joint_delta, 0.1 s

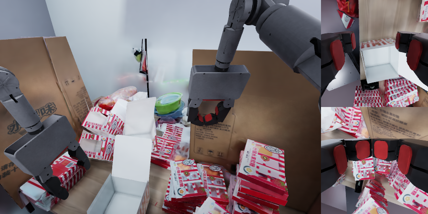R joints 17 108 133 -13 -44 96 11, 702 -187 451, 35 -1 -94, -3 -100 0, 1. L joints -31 50 23 -81 70 -83 72, 560 369 275, 17 -6 -98, 92 -36 18, 106. Torso joints 581. Base. Head 0 26. Camera 125 0 828, 89 1 -45, 0 -100 -1

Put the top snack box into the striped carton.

R500500500500500500500499 B510499501
